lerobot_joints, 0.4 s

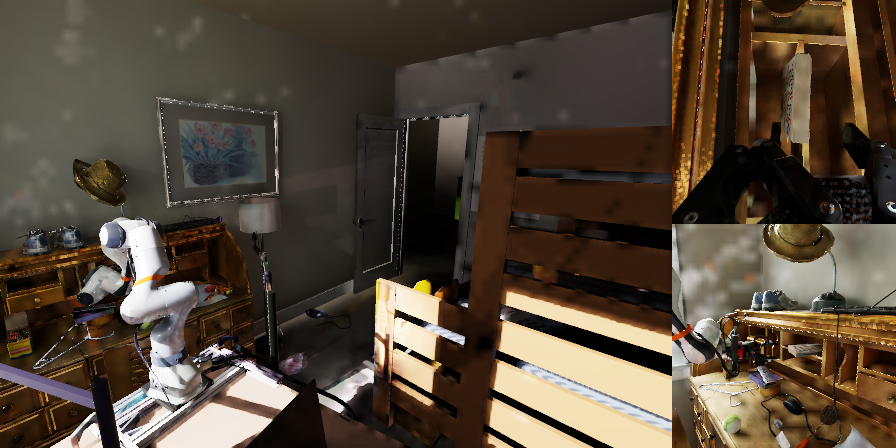R joints -16 34 15 -108 -132 114 55, 763 -188 254, 68 -73 -3, -2 2 -100, 55. Camera -1104 565 919, 52 -83 -23, -85 -53 0
{"j1.pos": -16.1, "j2.pos": 34.5, "j3.pos": 15.1, "j4.pos": -107.9, "j5.pos": -131.6, "j6.pos": 114.4, "j7.pos": 55.4, "grip.pos": 66}

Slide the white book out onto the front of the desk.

{"j1.pos": -15.0, "j2.pos": 35.3, "j3.pos": 14.0, "j4.pos": -106.4, "j5.pos": -132.0, "j6.pos": 113.8, "j7.pos": 56.1, "grip.pos": 66}
